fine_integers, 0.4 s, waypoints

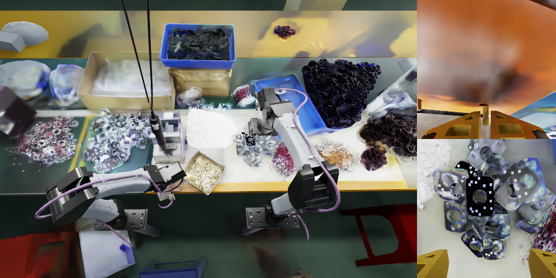R 313 -261 166, 25 0 -97, 1 -100 0, 53. L 184 160 28, 48 18 -86, -35 94 0, 3. Camera -123 -38 952, 46 -1 -89, -1 -100 1
31307,-26132,16618,31155,117,3895,5273,18351,15965,2780,-4637,25658,1237,261

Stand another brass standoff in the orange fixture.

31311,-26148,16620,31145,105,3910,5281,18305,16000,2908,-4693,25709,1228,0
